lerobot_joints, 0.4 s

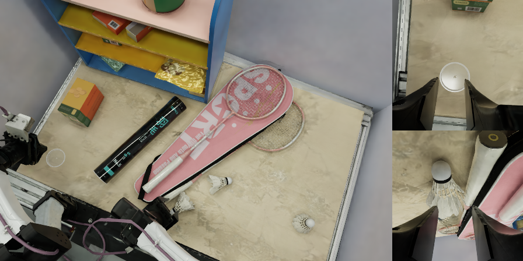R joints 78 104 73 -59 16 -75, 141 -14 73, 24 -6 -97, 47 88 6, 42. L joints 65 54 43 -53 38 50, 157 448 135, 70 6 -71, 10 -99 1, 32. Camera 135 -106 1047, 27 11 -95, 39 -92 0
{"right_j1.pos": 77.5, "right_j2.pos": 104.1, "right_j3.pos": 73.1, "right_j4.pos": -58.6, "right_j5.pos": 15.5, "right_j6.pos": -74.7, "right_grip.pos": 49, "left_j1.pos": 64.7, "left_j2.pos": 53.6, "left_j3.pos": 42.7, "left_j4.pos": -52.9, "left_j5.pos": 37.5, "left_j6.pos": 50.3, "left_grip.pos": 37}

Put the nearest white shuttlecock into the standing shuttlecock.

{"right_j1.pos": 77.6, "right_j2.pos": 104.2, "right_j3.pos": 73.0, "right_j4.pos": -62.5, "right_j5.pos": 14.7, "right_j6.pos": -76.2, "right_grip.pos": 49, "left_j1.pos": 64.7, "left_j2.pos": 53.6, "left_j3.pos": 42.7, "left_j4.pos": -52.9, "left_j5.pos": 37.5, "left_j6.pos": 50.3, "left_grip.pos": 37}
